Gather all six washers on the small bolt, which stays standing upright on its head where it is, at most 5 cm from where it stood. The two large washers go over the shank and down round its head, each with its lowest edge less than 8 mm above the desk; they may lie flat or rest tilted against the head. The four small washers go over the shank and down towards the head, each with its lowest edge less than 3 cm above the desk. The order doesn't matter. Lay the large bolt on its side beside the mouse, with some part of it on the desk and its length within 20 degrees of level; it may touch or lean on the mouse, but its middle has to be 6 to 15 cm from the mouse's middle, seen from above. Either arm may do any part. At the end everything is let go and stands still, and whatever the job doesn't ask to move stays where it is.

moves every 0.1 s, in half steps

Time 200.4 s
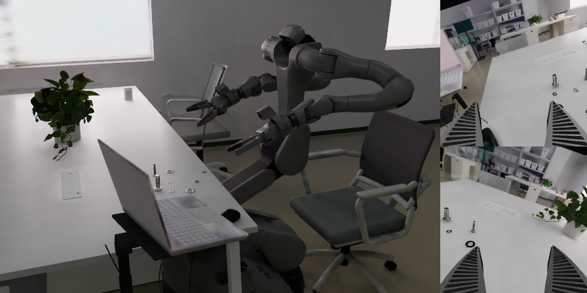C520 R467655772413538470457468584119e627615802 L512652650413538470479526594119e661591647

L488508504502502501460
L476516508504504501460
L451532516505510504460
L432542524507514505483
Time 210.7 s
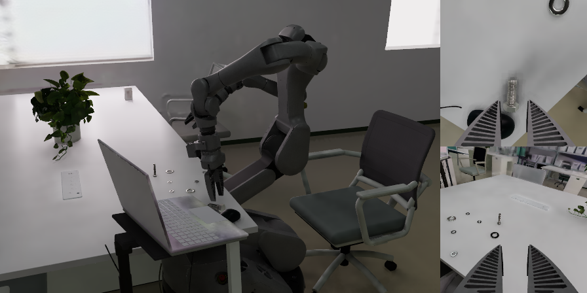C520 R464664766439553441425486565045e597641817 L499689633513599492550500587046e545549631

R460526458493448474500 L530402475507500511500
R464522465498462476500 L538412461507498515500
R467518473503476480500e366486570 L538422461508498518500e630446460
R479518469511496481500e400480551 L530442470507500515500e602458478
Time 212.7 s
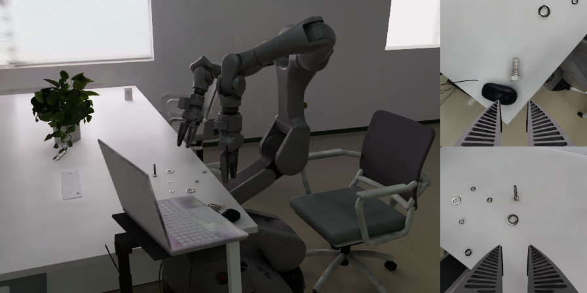C520 R459683745474587459424508565045e519624840 L509669624500600500550500587046e573532624

R465498468515514493500e410452467
R459490468513514494500e416458461
R452482469511514498500
R465488468510510497500
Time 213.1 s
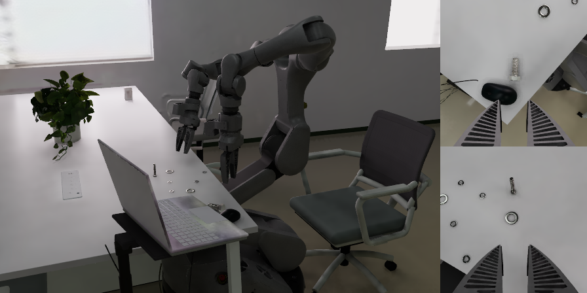C520 R458687740479593471430506571045e505617833 L509669624500600500550500587046e572532625

R467486467507510498500
R464484470507512498500
R462482469507512498500
R460478464510512497500
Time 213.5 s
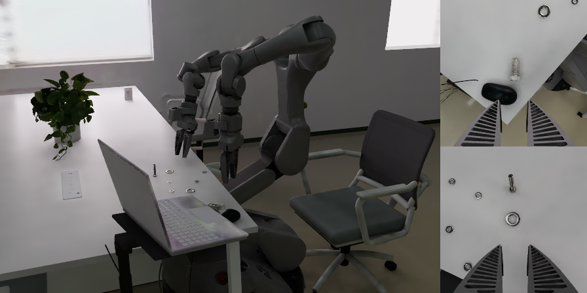C520 R457691737484597480436505576045e494606828 L509669624500600500550500587046e572532625

R468486465511512493500
R460474464510512495500
R474486471511512493500e452434438
R470498466508510496500
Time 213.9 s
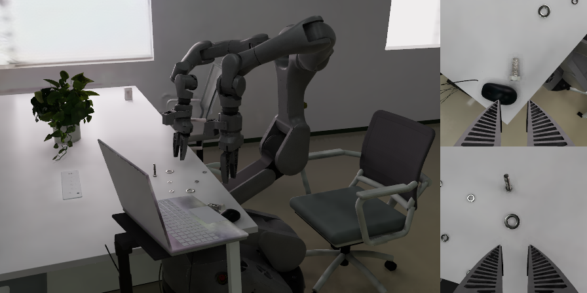C520 R454691732489599490442502582045e484594817 L509669624500600500550500587046e572532625

R469510457505508498500
R485524471507506494500
R493526485507504494500e482478451
R498520495506502496500e486468467
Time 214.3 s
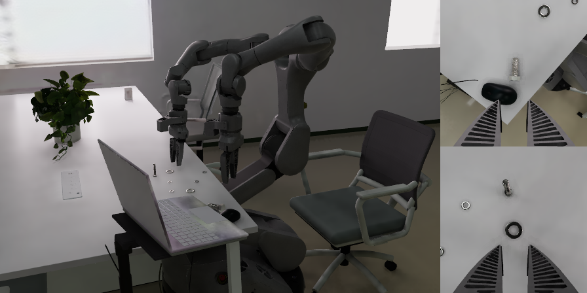C520 R451696729493600495446500584045e481592807 L509669624500600500550500587046e572532625

R484494486
R491492488
hold
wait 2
R492506493501500498496
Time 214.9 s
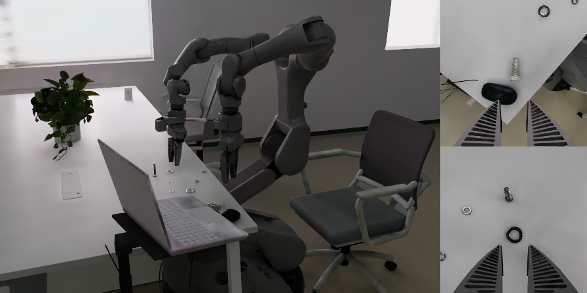C520 R449695727492600495446500584044e480590804 L509669624500600500550500587046e572532625

R483512487
R478520484
R473526480e492488459
R482526485e493482468
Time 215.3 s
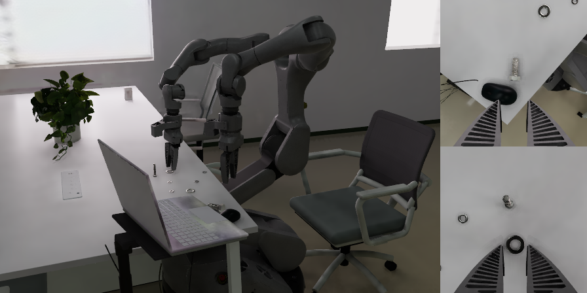C520 R446700724494600496446500584041e479590798 L509669624500600500550500587046e572532625

R480512486
R488510493
R496512501
R499510502e499490497
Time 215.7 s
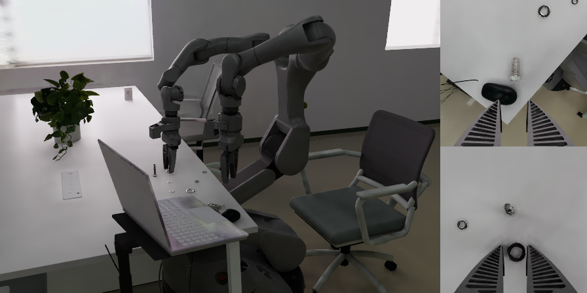C520 R445702723493600496446500584041e478589796 L509669624500600500550500587046e572532625

R499506502e498488499
R496496494
R499498497
hold
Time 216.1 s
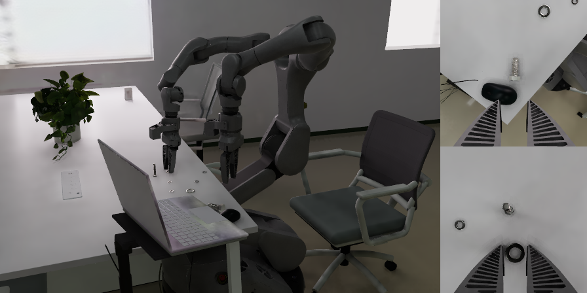C520 R444702723493600496446500584041e478588795 L509669624500600500550500587046e572532625

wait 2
R500500500
R500502500
R500504500
R500504500
Re499486497
Re499486497
R494496498
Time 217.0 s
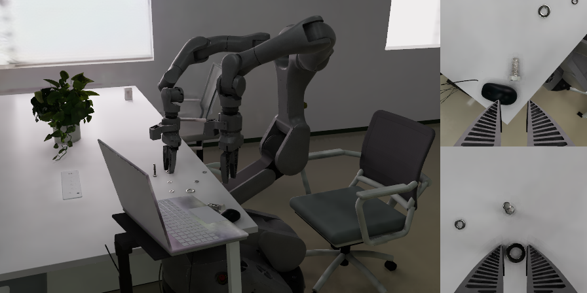C520 R444703723493600496446500584041e478587795 L509669624500600500550500587046e572532625

R498500499
hold
hold
hold
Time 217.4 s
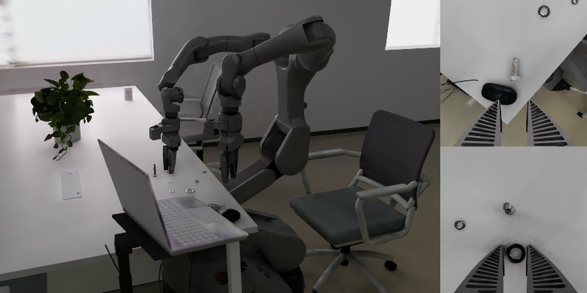C520 R444703723493600496446500584041e478587795 L509669624500600500550500587046e572532625

hold
hold
hold
R500502500
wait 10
R500502500
R500504500
hold
hold
hold
hold
R499502502500500500490
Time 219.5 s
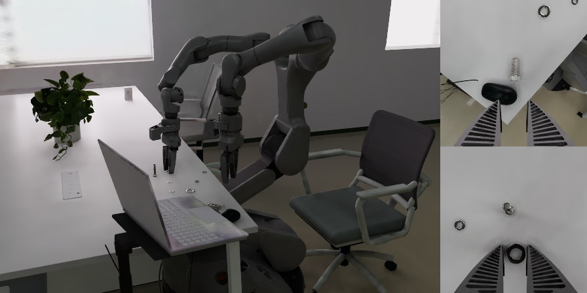C520 R444703723493600496446500584039e478587795 L509669624500600500549500587046e572532625

R499500502500500500490
R500500500500500500494
R500496500
R500496500
R501496503
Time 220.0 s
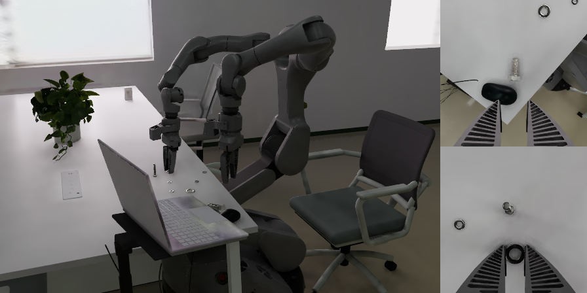C520 R444703723493600496446500584033e478586795 L509669624500600500549500587046e572532625

R499496502
R497496501
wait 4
R500484500
R502468501
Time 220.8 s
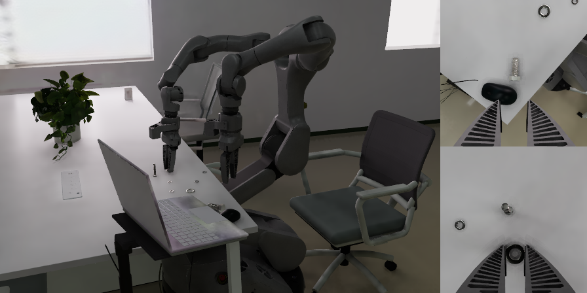C520 R444701723493600496446500584033e478585795 L509669624500600500549500587046e572532625

R503436499
R501410498
R486410486497498503500
R474424478495498507500e498444495
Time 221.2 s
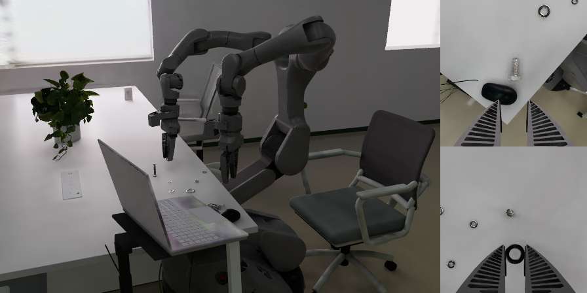C520 R443687723492600495446500584033e477578797 L509669624500600500549500587046e572532625

R459460466495496509500e499466480
R444480450491494512500
R457502461494494511500
R479514475498496506500
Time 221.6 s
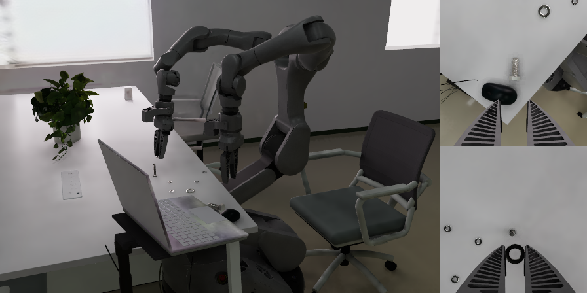C520 R435683716486599491444500583033e477575793 L509669624500600500549500587046e572532625

R490514486
R496514492
R499510496
R499504496
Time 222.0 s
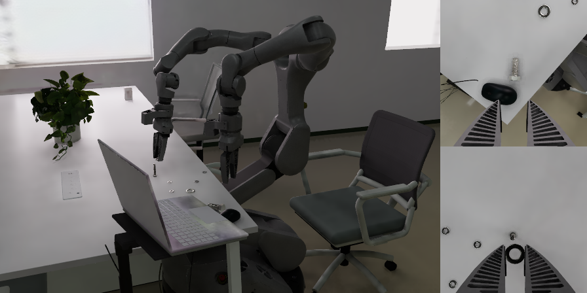C520 R434685715486599491444499583033e477576791 L509669624500600500549500587046e572532625

R499500496
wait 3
R491504488
R483506481
R480512480
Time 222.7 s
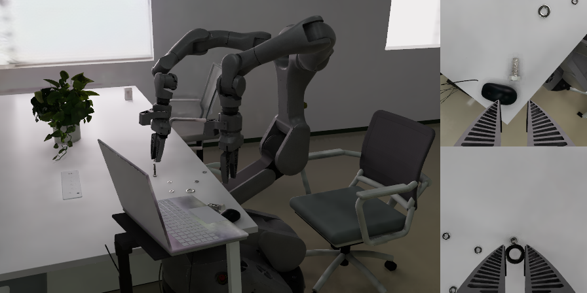C520 R431686712485598490444499583033e477578788 L509669624500600500549500587046e572532625

R480516478
R490526488
R499536496
R504542501
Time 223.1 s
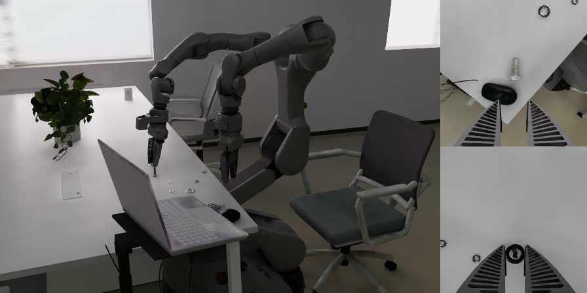C520 R429690710485598490443499582033e478581783 L509669624500600500549500587046e572532625

R504542501
R501542503
R501540503
R501532503
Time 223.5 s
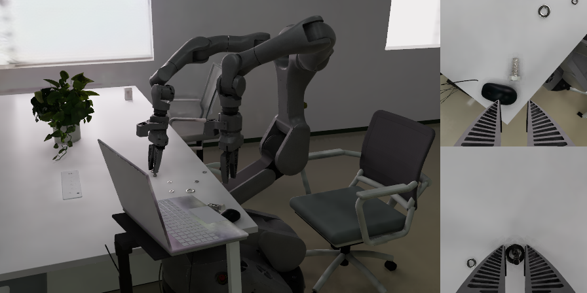C520 R429697709485598490443500582033e478585782 L509669624500600500549500587046e572532625

R501526503
R501518504
R501514504
R499508504e502514501
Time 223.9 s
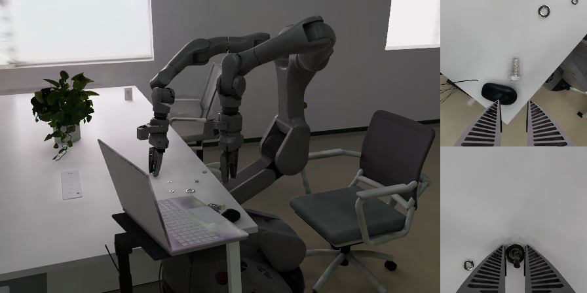C520 R429700709485598490443500582033e479587781 L509669624500600500549500587046e572532625

R499506504e502512501
R504506508
R502504507
R502502507
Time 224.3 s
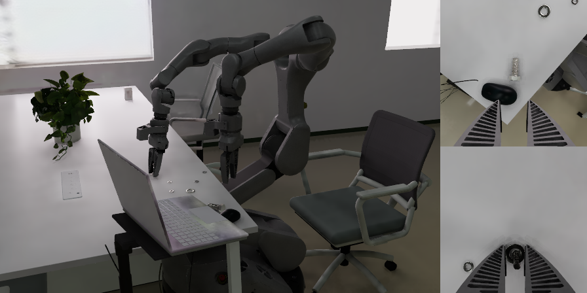C520 R429701709485598490444500583033e479589781 L509669624500600500549500587046e572532625

R502502505
R501502504
hold
hold
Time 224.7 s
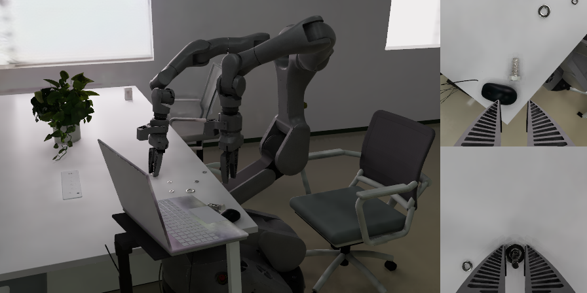C520 R429701710485598491444499583033e479589781 L509669624500600500549500587046e572532625

hold
hold
R502500501500500500513
R500500500500500500513
R500500500500500500509
